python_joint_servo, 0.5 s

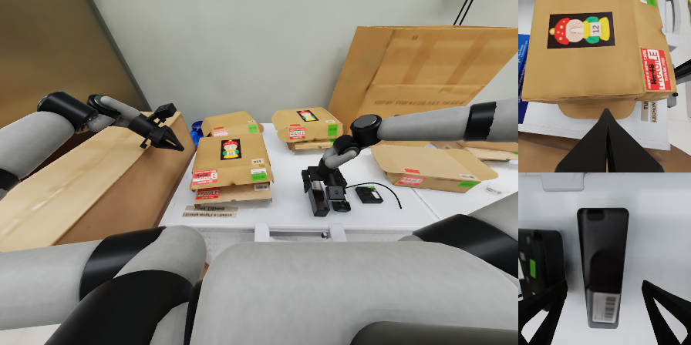R joints 38 139 61 -130 6 -40 -56, 390 -158 55, -5 -1 -100, 3 100 -1, 89. L joints 34 100 63 -107 52 11 -89, 461 326 195, 7 -63 -77, -100 -10 -1, 0. Torso joints 638. Base. Camera 63 60 488, 70 0 -72, 0 -100 0
right.servo_j([0.662, 2.421, 1.062, -2.262, 0.113, -0.698, -0.981])
right.gripper.move(0.089)
left.servo_j([0.600, 1.745, 1.093, -1.876, 0.899, 0.195, -1.561])
left.gripper.move(0.000)
torso.move(0.638)
base.move(0.000, 0.000, 0.000)

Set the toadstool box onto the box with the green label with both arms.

right.servo_j([0.434, 2.448, 1.019, -2.148, 0.535, -0.795, -1.143])
right.gripper.move(0.090)
left.servo_j([0.600, 1.749, 1.088, -1.874, 0.903, 0.195, -1.556])
